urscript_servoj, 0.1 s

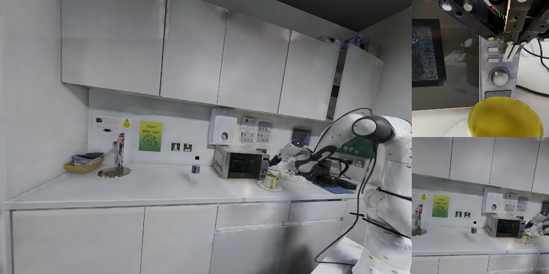R joints 34 1 -54 -132 -62 178 66, 632 -155 172, 66 -29 -69, -41 -91 -1, 0. Camera -28 909 466, 86 -50 -10, -49 -86 11
servoj([0.5896, 0.0171, -0.9354, -2.3071, -1.0843, 3.1090, 1.1584])
rq_move(255)

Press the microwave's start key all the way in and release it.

servoj([0.5427, 0.0967, -0.8894, -2.2853, -0.8985, 3.1797, 0.9876])
rq_move(254)
